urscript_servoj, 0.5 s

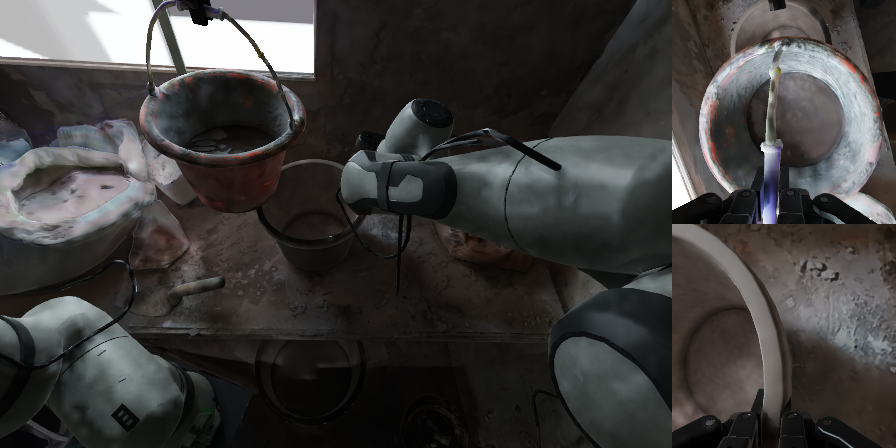R joints 31 12 4 -123 13 149 7, 510 65 185, 15 23 -96, 29 -94 -18, 14. L joints -18 -17 16 -89 5 78 89, 446 336 605, 8 0 -100, -100 0 -8, 13. Camera -8 1 847, 56 14 -82, 30 -95 5
servoj([0.5386, 0.2171, 0.0666, -2.1393, 0.2232, 2.5991, 0.1188]) # right
rq_move(215) # right
servoj([-0.3071, -0.2907, 0.2867, -1.5457, 0.0929, 1.3551, 1.5493]) # left
rq_move(216) # left

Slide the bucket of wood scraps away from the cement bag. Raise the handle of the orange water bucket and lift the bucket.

servoj([0.6127, 0.3117, 0.0863, -1.9871, 0.1610, 2.5584, 0.2574]) # right
rq_move(255) # right
servoj([-0.3072, -0.2931, 0.2818, -1.5157, 0.1004, 1.3477, 1.5461]) # left
rq_move(255) # left
